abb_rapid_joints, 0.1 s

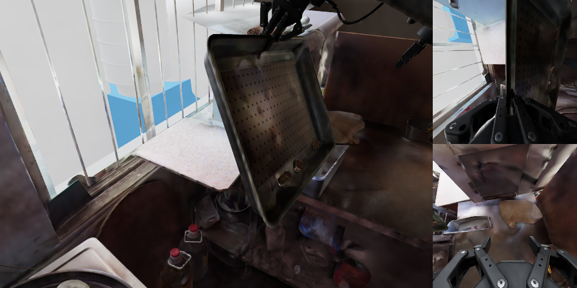R joints -73 -55 -112 -78 83 16, 379 -376 366, 45 -1 -89, -2 -100 0, 88. L joints -92 -95 -63 -88 107 85, 592 238 511, 39 25 -89, -91 -6 -42, 12. Camera 165 899 684, 57 -63 -53, -74 -67 0
T_ROB_R: MoveAbsJ [-73.4,-55.4,-112.3,-77.7,83.4,16.0], vmax, fine, tool0;
T_ROB_R: g_MoveTo 87.6;
T_ROB_L: MoveAbsJ [-91.9,-95.0,-63.0,-88.0,106.9,84.8], vmax, fine, tool0;
T_ROB_L: g_MoveTo 12.0;

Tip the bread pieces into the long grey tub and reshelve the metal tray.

T_ROB_L: MoveAbsJ [-95.3,-101.1,-53.1,-99.4,114.7,82.7], vmax, fine, tool0;
T_ROB_L: g_MoveTo 0.0;
